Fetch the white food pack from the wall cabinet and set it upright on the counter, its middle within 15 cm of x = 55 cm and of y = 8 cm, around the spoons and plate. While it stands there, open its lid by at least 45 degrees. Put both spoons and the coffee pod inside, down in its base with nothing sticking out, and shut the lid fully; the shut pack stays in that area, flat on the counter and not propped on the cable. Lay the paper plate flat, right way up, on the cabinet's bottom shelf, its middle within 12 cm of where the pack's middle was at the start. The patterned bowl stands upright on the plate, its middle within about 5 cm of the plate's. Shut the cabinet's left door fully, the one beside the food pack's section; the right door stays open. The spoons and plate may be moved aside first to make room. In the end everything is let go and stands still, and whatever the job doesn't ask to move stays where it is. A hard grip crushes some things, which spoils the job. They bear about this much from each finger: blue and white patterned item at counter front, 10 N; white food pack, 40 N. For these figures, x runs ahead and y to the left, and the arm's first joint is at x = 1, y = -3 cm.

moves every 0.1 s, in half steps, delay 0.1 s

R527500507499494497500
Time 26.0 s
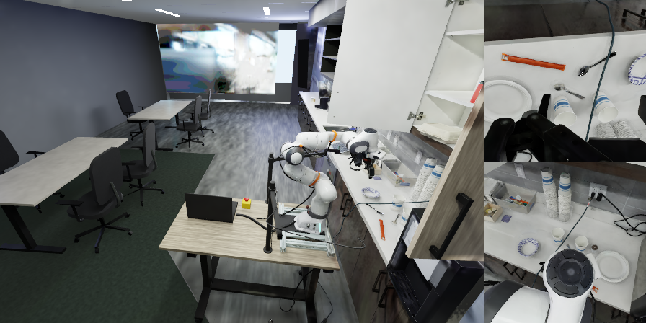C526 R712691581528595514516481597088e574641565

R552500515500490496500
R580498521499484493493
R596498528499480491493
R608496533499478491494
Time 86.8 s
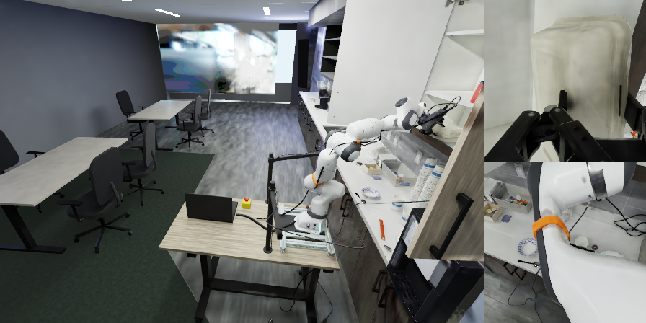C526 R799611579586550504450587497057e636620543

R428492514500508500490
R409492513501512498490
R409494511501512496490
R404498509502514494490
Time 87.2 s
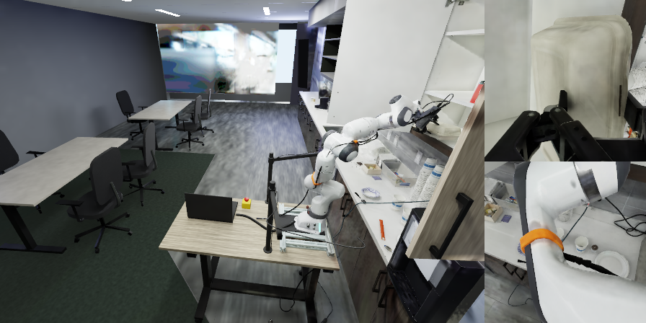C526 R791609582586551501449586497057e632620542

R403502506504514495490
R410504505503514497490
R409512506503516499490
R407520506503520499490
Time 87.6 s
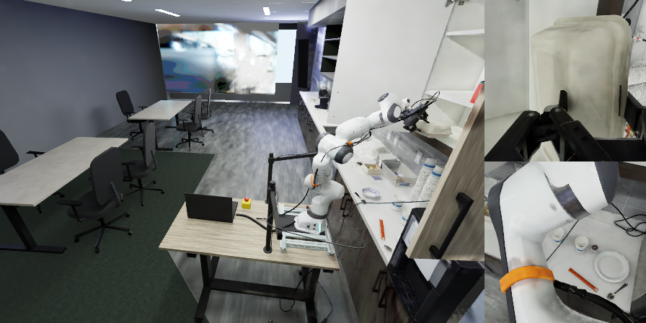C526 R775607585586551497449586500057e622621538

R416526505503520499490
R419540504503522503490
R421552503504524506490
R422558501503528508490
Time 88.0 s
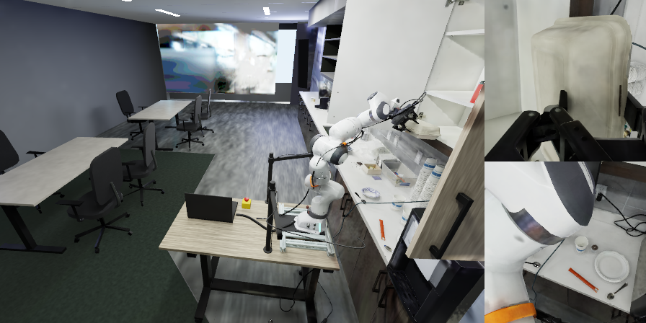C526 R762611588583554490446584505057e614623537

R432570498504530506490
R441578496503532503490
R451582493503530503490
R469590485502530501490
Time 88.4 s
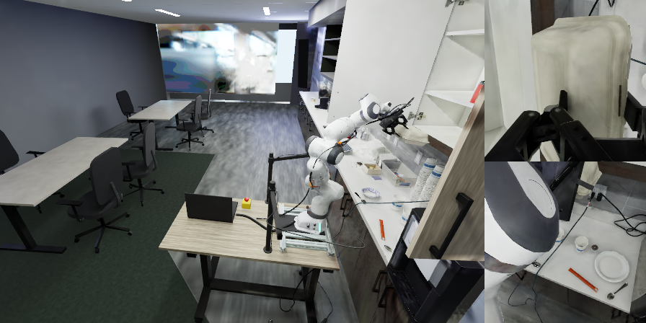C526 R752621590578560481441580512056e609624538

R484594481503530497490
R494598476502530494490
R500570478500522494490
R505570478500522494490
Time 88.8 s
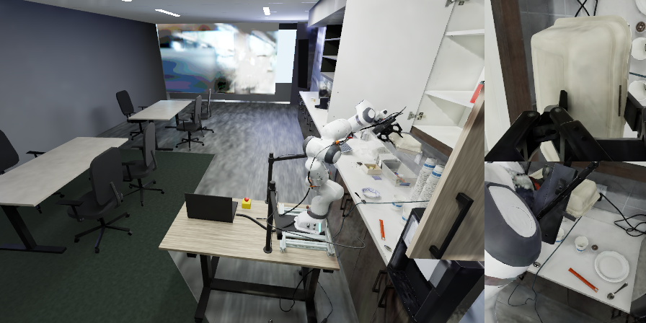C526 R749635590573562472441578520056e607624539

R508570480501522492490
R513582479501526492490
R513568484499522491490
R517574485499520491490
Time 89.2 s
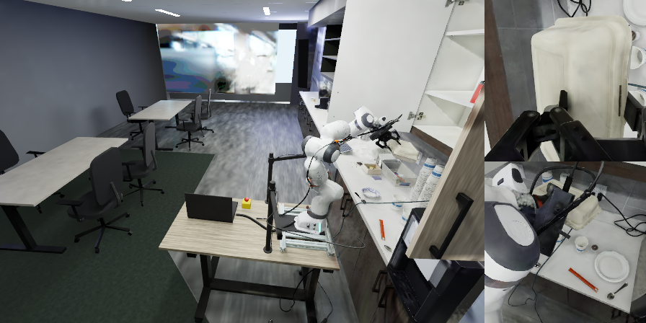C526 R749646588570563465443578525056e606624541

R519578486500522489490
R520586487500524489490
R520570489500518489490
R521572491500518489490
